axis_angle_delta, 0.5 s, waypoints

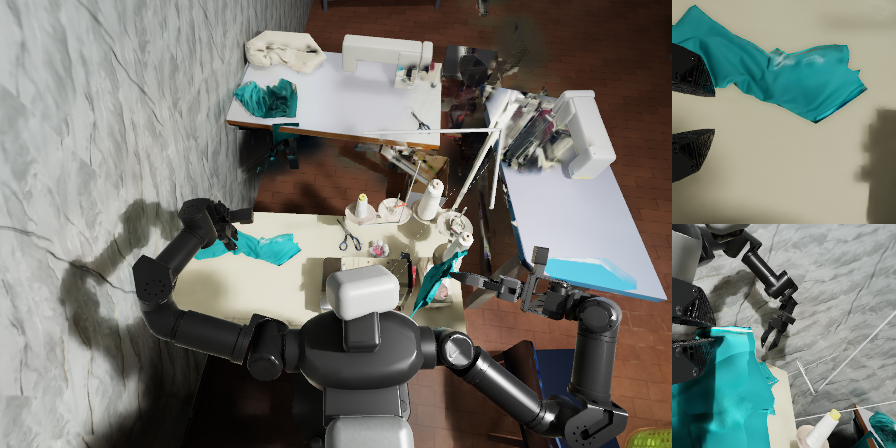R 195 -276 487, 37 90 -22, 40 -37 -84, 9. L 434 441 215, -1 -10 -100, -100 -6 1, 29. Camera -128 49 1408, 47 0 -88, -2 -100 -1

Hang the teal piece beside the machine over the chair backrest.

right position: -4.1 -14.1 -2.1; rotation: -0.50 0.54 -0.68 35.4; gripper: 0.0
left position: 3.5 9.0 -14.4; rotation: 0.15 -0.91 -0.39 8.0; gripper: 3.0
